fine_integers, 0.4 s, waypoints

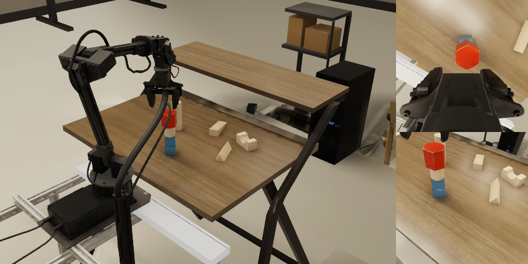R 220 54 161, 2 1 -100, 58 -82 0, 50. Camera -511 -773 680, 63 61 -48, 69 -72 0
22021,5402,16059,-29893,-9481,-392,4967

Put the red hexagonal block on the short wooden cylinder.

21658,5302,16244,-29945,-9470,-247,5072
